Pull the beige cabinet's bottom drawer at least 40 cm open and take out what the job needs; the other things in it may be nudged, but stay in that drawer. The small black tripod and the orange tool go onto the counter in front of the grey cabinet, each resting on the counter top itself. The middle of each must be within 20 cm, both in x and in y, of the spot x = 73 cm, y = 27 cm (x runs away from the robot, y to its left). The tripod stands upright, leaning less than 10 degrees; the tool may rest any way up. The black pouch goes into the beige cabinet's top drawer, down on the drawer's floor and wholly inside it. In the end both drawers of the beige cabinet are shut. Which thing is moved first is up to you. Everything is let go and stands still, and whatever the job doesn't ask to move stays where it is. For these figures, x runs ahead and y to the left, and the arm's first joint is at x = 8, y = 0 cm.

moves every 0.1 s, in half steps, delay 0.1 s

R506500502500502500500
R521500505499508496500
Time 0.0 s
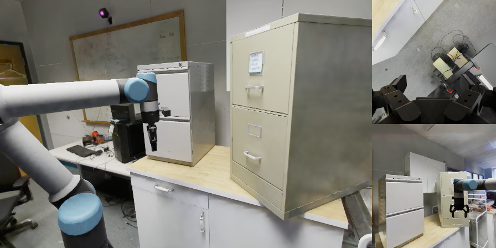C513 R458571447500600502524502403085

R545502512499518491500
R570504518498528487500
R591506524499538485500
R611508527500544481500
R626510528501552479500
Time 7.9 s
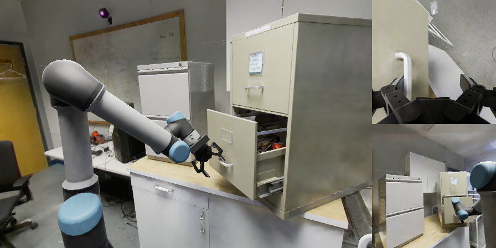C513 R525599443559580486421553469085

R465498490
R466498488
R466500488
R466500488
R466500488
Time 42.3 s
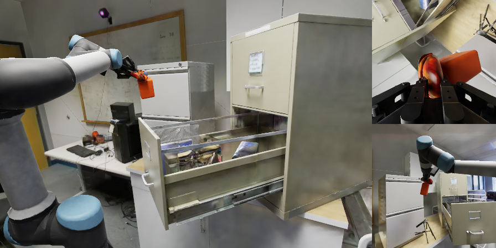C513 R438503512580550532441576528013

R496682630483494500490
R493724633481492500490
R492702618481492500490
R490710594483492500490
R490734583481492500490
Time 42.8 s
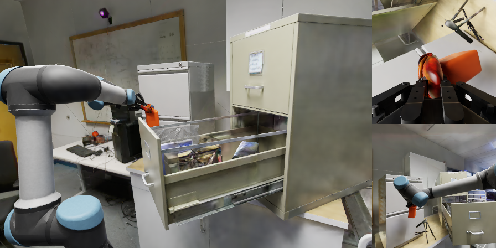C513 R437542538579554530440579517013

R490710571483494500490
R490696547485494501490
R489698532485494501490
R485744531481492500490
R487684512485494499490
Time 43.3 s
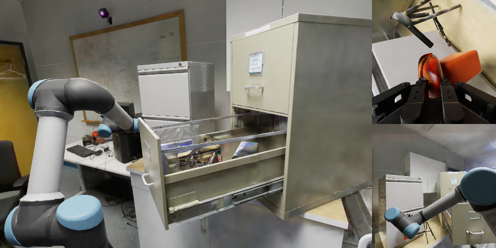C513 R435594551578557526440580503013

R490618503491496501490
R494556500
R496520499
R499510497
R499508497
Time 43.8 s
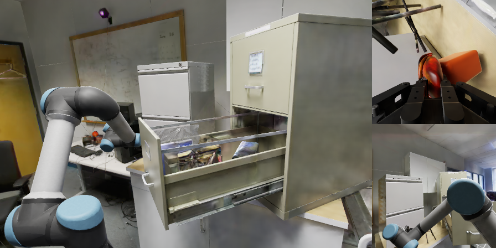C513 R434608552577558526440580499013

R499508497
R498506499
R498506499
hold
hold
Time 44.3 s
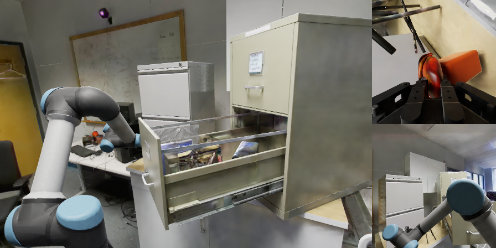C513 R434609551577559525440580499013

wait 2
R500502500
R500504500
R500506500
R500504500
R500504500
R500504500
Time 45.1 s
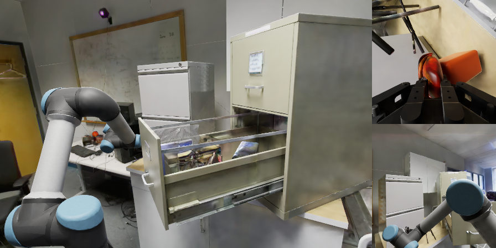C513 R434610551577559525440580499013

R500506500
R500506500
R500506500
R501506498
R501506498
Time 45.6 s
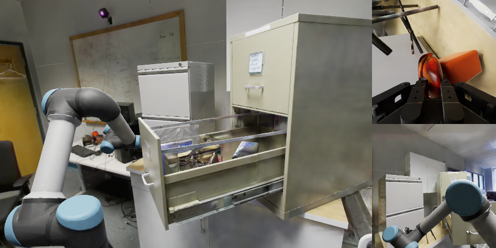C513 R434611551577559525440580499013

R500504500
R500504500
R500504500
R502504501
hold
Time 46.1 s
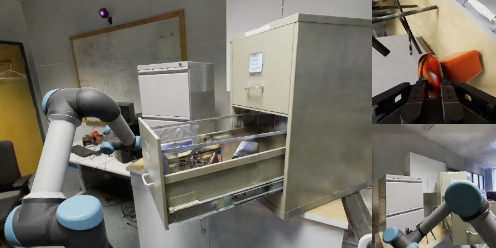C513 R434612551577559525440580499013

R502504501
R502504501
R502504501
R502504501
R502504501
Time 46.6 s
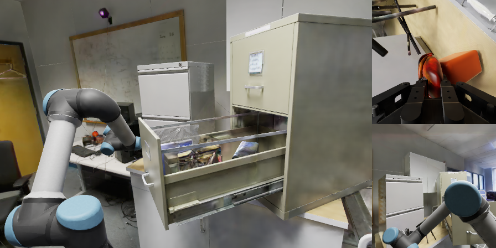C513 R434613551577559525440580499013

R502504501
R502504501
R502504501
R502504501
R500504500
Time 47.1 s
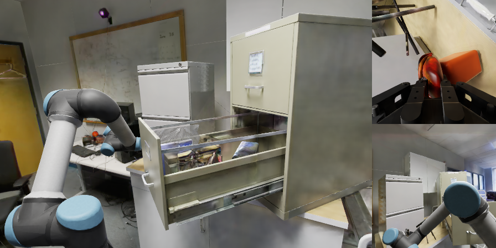C513 R434614551577559525440580499013

R501504498
R503504499
R502504501
R502506501
R502506501
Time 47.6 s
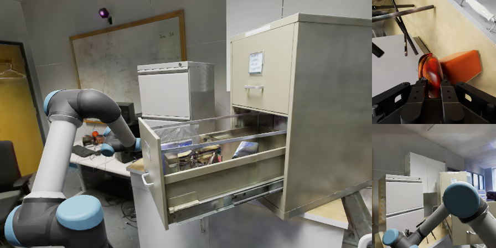C513 R434615551577559526440580499013

R500500500
hold
hold
hold
hold
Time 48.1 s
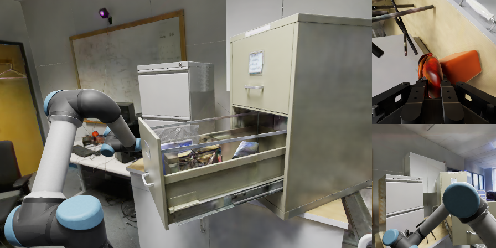C513 R434615551577559525440580499013

R500500500500500500540
R500500500500500500540
R500498500500500500540
R498496499500500500528
R485478495500500500516
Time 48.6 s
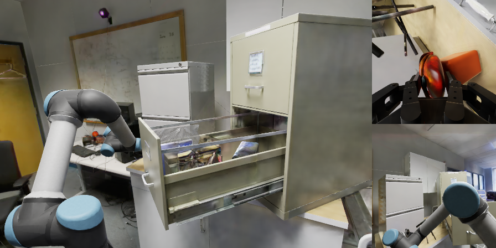C513 R434615551577559525440580499050

R471460492
R459440485
R455432482
R481424459499508508513
R507420439498516516513
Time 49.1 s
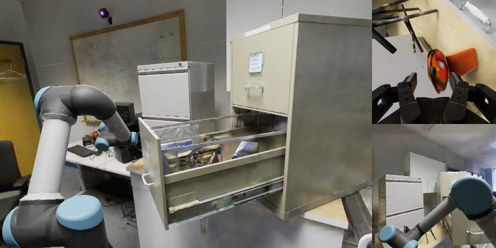C513 R426603548576560524439579499054

R537420420498524525511
R547424417497526527500
R554428413494526528500
R554428413494526528500
R554428413494526528500
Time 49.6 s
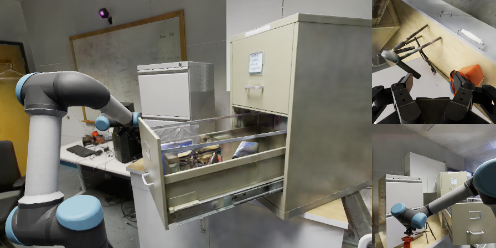C513 R436587529566575508425565509066

R554426413494528528500
R556426414496526528500
R555426416499524527500
R555428416504518525500
R555426418509512522500
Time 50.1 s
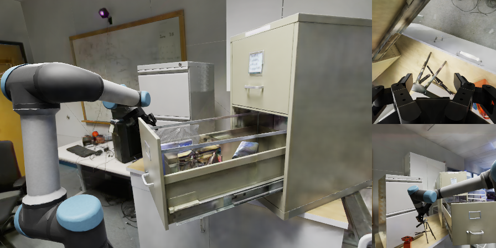C513 R448571509548588494415548523066

R557428416514506520500
R557430416519502519500
R558432414522500516500
R557432416524498517500
R557432416524498517500
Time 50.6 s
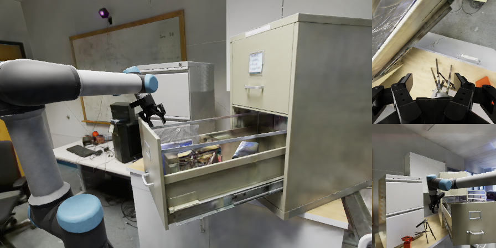C513 R460556493535593505410533530066

R557434416524498517500
R555434416522500516500
R555434416522500516500
R557432416522500516500
R557432416524498517500
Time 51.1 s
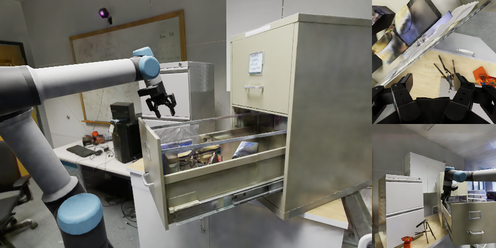C513 R473541474523595522407514534066

R548442430521498514500
R540450442518498510500
R521472469509500505500
R509486486
hold
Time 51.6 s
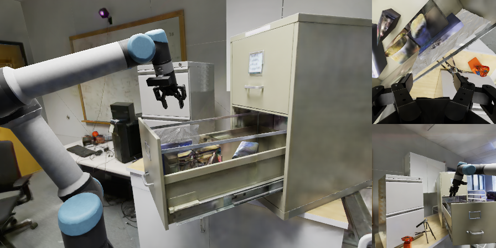C513 R482531461514593534406501534066

hold
hold
R561556477494518506500
R678688412479558524500
R665676418479554522500
R675736365474568531500
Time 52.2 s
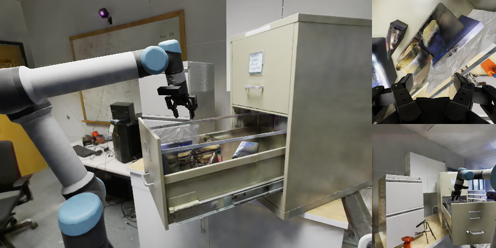C513 R504554450511597522418496557066

R621696375479556524500
R596668390484548522500
R522548468495514507500
R499504497
R500504500
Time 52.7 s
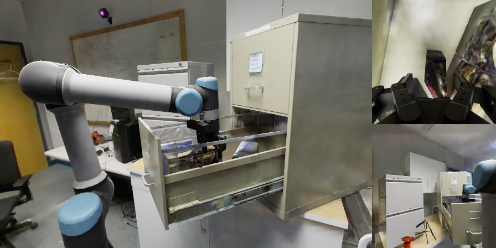C513 R519578434504599512435494575066

hold
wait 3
R497512501500504500500
R497522503500508500500
R496530505500510500500
R496528505500510500500
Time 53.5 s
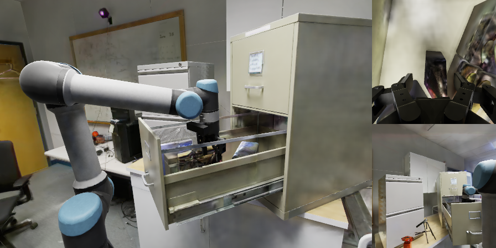C513 R519581435505599511437494577066

R494530504500510500500
R494530504500512500500
R496532505500508500500
R497530503498506499500
R499532504
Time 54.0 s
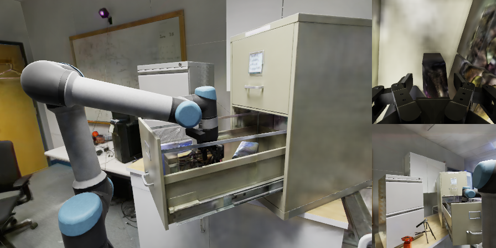C513 R518587435506599511443494582066

R499532504
R499532504
R499530502
R499530502
R499532502
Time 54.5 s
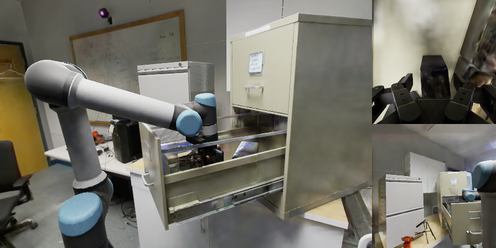C513 R518594436506599510444495583066

R497522501499500502460
R497512501499500502460
R497502501500500500460
R499502502500500500460
R499502502500500500463
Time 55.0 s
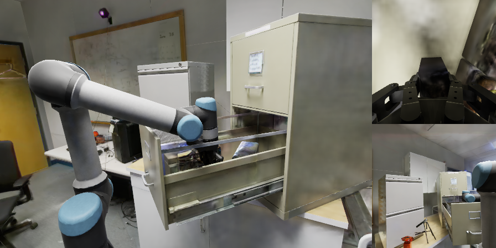C513 R518597436506599510444495583035

R497502501500500500464
R497500501500500500465
R497500501500500500465
hold
hold
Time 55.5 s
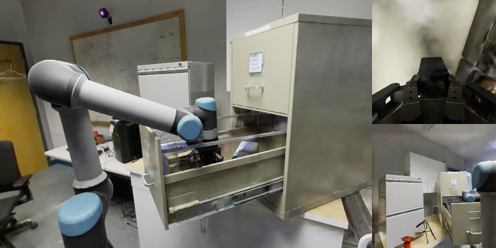C513 R518597436506599510444495583035

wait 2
R513488505
R526474509
R526440509
R517416506
R508396503
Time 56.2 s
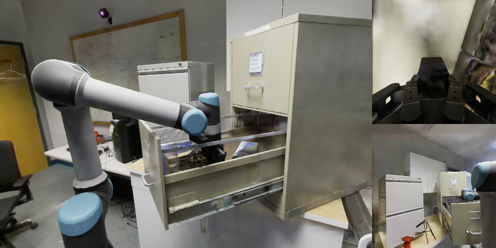C513 R521588437505599510444494583035

R506394500
R502390501
R500388500
R485388505501496496490
R471388509499492496490
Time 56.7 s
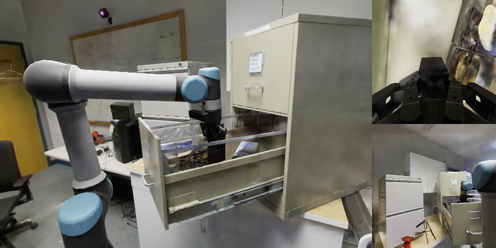C513 R521565438505599510444494582035

R445398519499484491490
R427406525499480491490
R408418531500474487490
R406420532498474489490
R401424533498472487490
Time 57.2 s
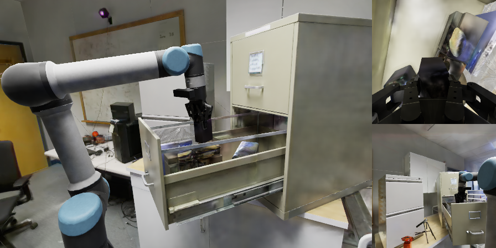C513 R505545443510599511431499572035

R402424531498474489490
R399424532498474487490
R401424533498474487490
R401424533498472487490
R402424531498472487490
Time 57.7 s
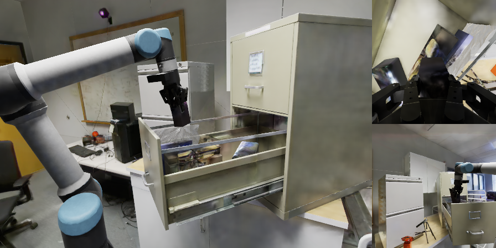C513 R482529451517598512418507557035

R400422530498472487490
R399424532498474487490
R401424533498474489490
R401424533498474489490
R402424531498474489490
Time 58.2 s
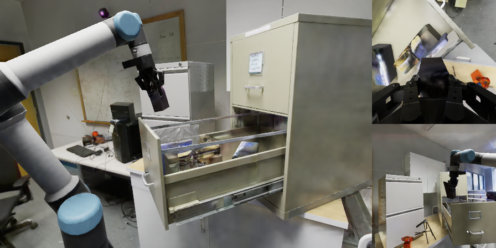C513 R460513459523596514409516538035

R401424533500474487490
R401426533500474487490
R403426534500472489490
R401428533498472489490
R403426534498474489490
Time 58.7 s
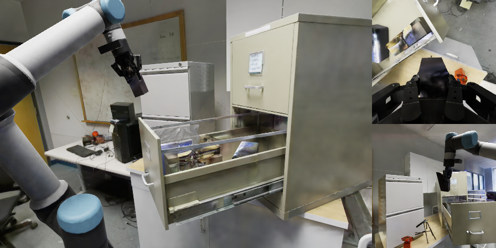C513 R437497466527594519405524517035

R401428533498474489490
R403426534498474489490
R415438529500478489490
R430448524499482491490
R464472513499490496490
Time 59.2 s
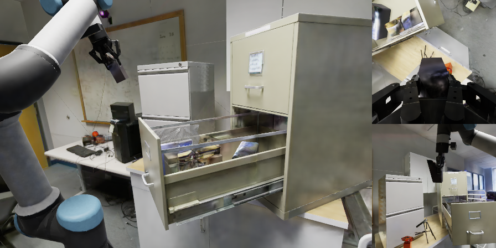C513 R417482473532592523405533499035

R485486505
hold
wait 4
R503512522497496501490
R503548582492488504490
R504604663487472508490
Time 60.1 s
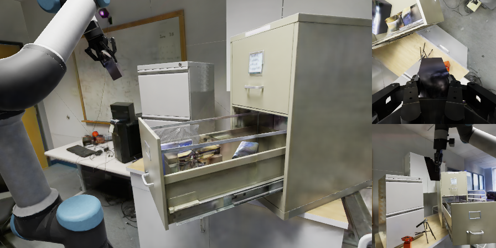C513 R415483478531593522406533494035

R504672735479458512490
R503630666485470507490
R498674684483464511490
R492738709482454515490
R493714682483460513490
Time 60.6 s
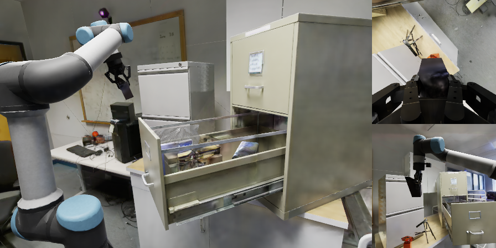C513 R415521524516597517410522462035

R487742663482458515490
R479788656483454517490
R480760635486458516490
R476754598488462517490
R469766576490460518490
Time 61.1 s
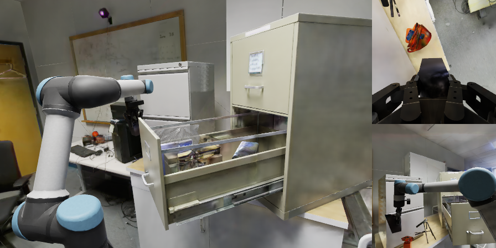C513 R412573555502600509424507436035

R473736563490464516490
R473694533493472513490
R476666519495476513490
R475666517495476513490
R488574504498490506490
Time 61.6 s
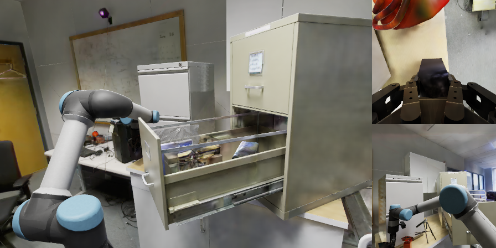C513 R407620566489599502441496419036

R496520499
R499506497
R497506497
R497506497
R498504499
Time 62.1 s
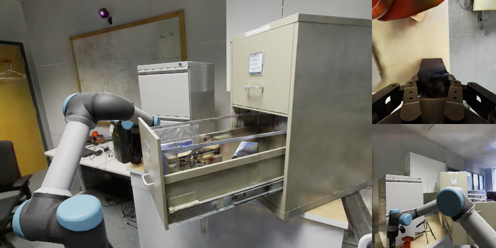C513 R406626566488599502444494418036

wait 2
R498502499
R498504499
R500506500
R500504500
R500504500
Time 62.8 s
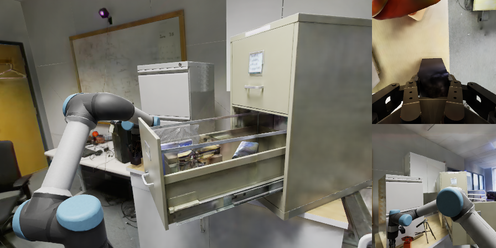C513 R406627566488599501444494418036

R500506500
R500506500
R500506500
R501506498
R500506500
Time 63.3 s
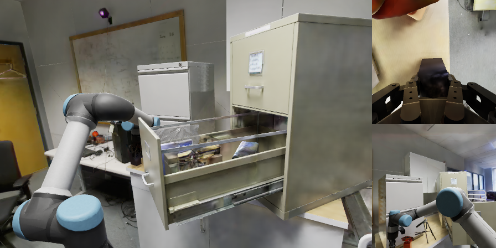C513 R405628566488599501444494418036

R500506500
hold
R500504500
R500506500
R500506500
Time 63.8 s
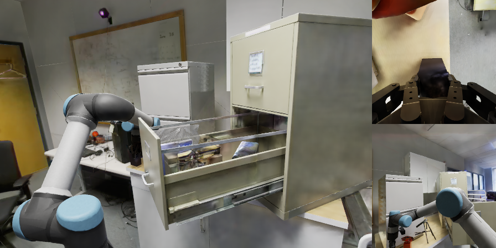C513 R405629566488599501444494418035

R500506500
R501506498
R501506498
R500506500
R500506500
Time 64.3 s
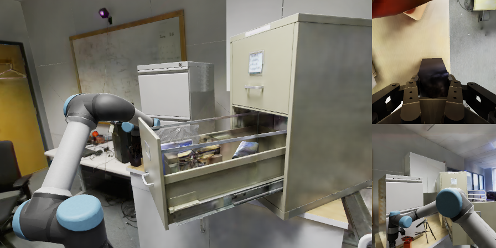C513 R405630566488599501444494418035

R500506500
R500504500
R502506501
R502506501
R500506500
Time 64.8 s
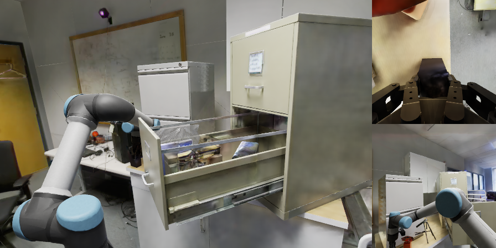C513 R405631566488599501444494418035

R500504500
R500506500
R501506498
R500500500
hold
hold
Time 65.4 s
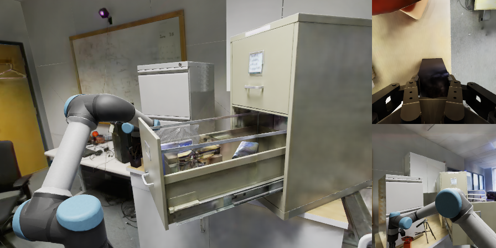C513 R405631566488599501444494418035

hold
hold
R500500500500500500531
R500500500500500500531
R500498500500500500531
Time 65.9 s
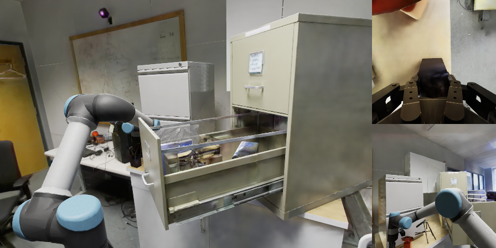C513 R405631566488599501444494418043

R500496500500500500523
R504472499500500500510
R506446500
R508418501
R510410501
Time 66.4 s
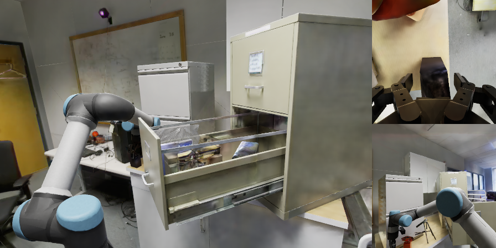C513 R406625566488599500444494418066

R510404478506502494460
R510402455512506489460
R509406420517510481460
R507412407521512478460
R506418394521514476468
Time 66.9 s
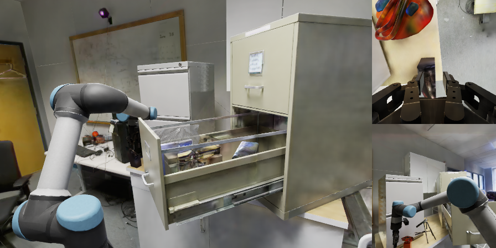C513 R408606554498600509439506421023

R503418395521514476477
R504420393519514475492
R503420395519512475500
R504420393521512478500
R504420393521512478500
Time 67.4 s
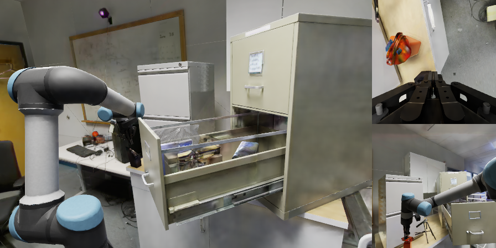C513 R408589530518596523435529430001

R504420393521514476499
R504420393521514476499
R504422393521514476499
R505422391521514476499
R505422391521514476499
